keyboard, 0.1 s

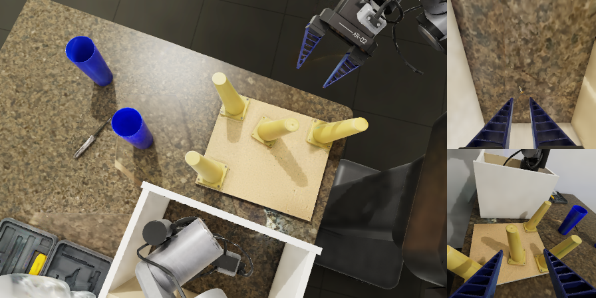R 177 637 279, -55 36 -75, -83 -23 50, 64. L -79 822 -53, 0 100 0, -34 0 -94, 26. Camera 852, 0 98 20, 100 0 0

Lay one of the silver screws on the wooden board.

L> a1 f2 x1
